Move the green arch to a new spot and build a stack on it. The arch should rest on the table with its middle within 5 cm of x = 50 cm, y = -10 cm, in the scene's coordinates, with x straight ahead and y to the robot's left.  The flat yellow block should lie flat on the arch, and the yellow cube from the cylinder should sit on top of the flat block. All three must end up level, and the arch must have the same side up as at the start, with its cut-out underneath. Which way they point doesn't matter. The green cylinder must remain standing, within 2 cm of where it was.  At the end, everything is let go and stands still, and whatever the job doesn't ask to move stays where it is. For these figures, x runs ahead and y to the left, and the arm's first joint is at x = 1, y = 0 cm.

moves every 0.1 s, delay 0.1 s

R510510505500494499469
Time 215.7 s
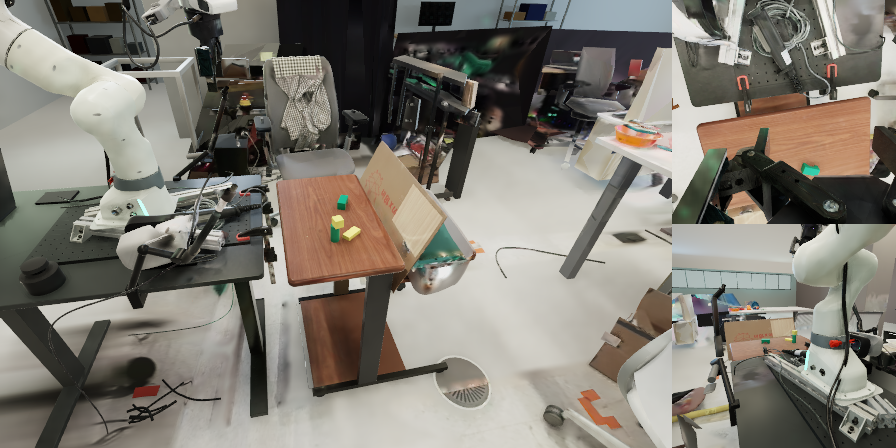C535 R426553471494599516490484598088e310495460

R520520510499488499469
R519519510499489499472
R523524512499488500482
R527526513498488499492
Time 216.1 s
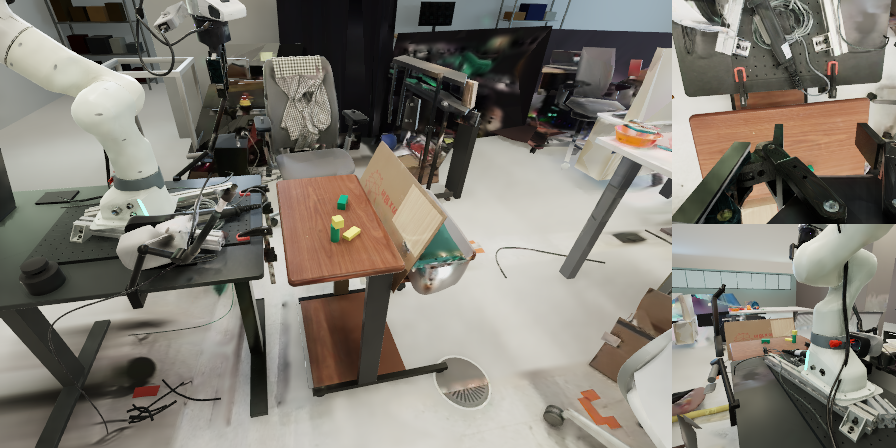C535 R430557474495599515483484597061e314493459

R532529514498486499500
R525523511499489499500
R526525511498489500500
R528526511499488499500
